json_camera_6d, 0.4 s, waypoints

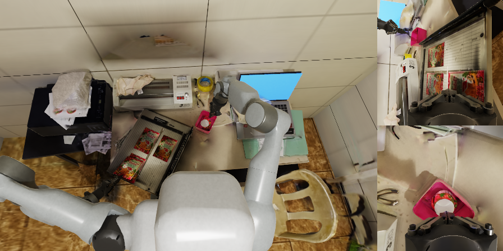R 129 -49 1251, -21 44 87, 29 88 -37, 0. L -347 264 1079, 52 -40 76, -18 81 56, 1. Camera 1234, 1 -40 -92
{"right": {"position": [0.129, -0.049, 1.251], "rotation": [0.934, -0.176, 0.310, 0.290, 0.881, -0.375], "gripper": 0.000}, "left": {"position": [-0.347, 0.264, 1.079], "rotation": [0.836, 0.426, -0.344, -0.185, 0.811, 0.556], "gripper": 0.001}}

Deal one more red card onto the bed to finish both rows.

{"right": {"position": [0.129, -0.050, 1.251], "rotation": [0.934, -0.175, 0.311, 0.289, 0.881, -0.375], "gripper": 0.000}, "left": {"position": [-0.238, 0.291, 1.080], "rotation": [0.791, 0.487, -0.370, -0.222, 0.793, 0.568], "gripper": 0.000}}
